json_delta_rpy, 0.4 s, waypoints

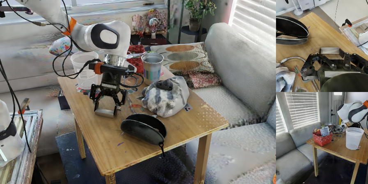R 419 -56 10, -27 -56 -78, -90 43 0, 75. Camera 417 -823 647, 13 80 -58, 99 -16 0

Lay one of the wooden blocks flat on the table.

{"arm": {"position": {"x": 2.3, "y": 0.6, "z": 2.0}, "rotation": {"roll": 0.0, "pitch": 0.0, "yaw": -0.1}, "grip": 0.57}}
